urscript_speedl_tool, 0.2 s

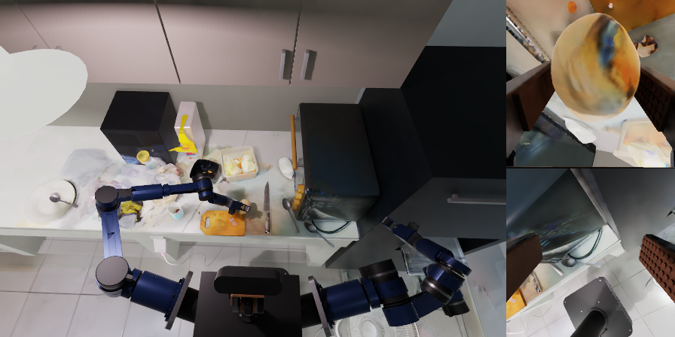R 496 942 316, 3 83 56, 77 34 -54, 75. L -56 1263 535, 44 87 23, -81 28 51, 58. Camera 1343, -1 86 52, 100 1 0

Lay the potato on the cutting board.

speedl(in_tool([0.000, 0.000, 0.000, 0.00, 0.00, 0.00]), a=5) # right
rq_move(0) # right
speedl(in_tool([0.181, 0.147, -0.135, 0.00, 0.00, 0.00]), a=5) # left
rq_move(198) # left
